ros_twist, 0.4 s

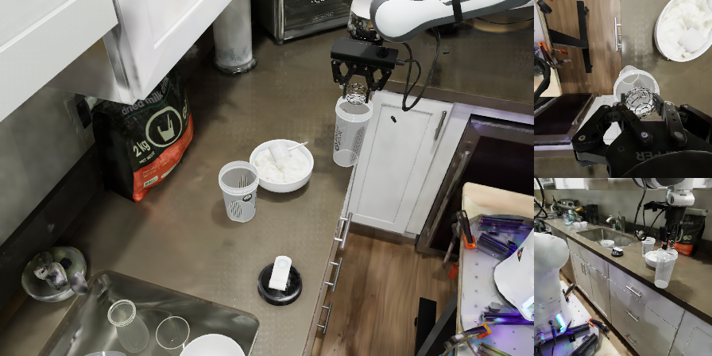R 484 -204 213, 0 0 -100, 100 0 0, 51. Camera 402 688 836, 23 -65 -72, -94 -33 0

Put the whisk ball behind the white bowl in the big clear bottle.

twist: {linear: {x: -0.006, y: 0.000, z: -0.028}, angular: {x: 0.00, y: 0.00, z: 0.00}}
gripper: {position: 0.011}
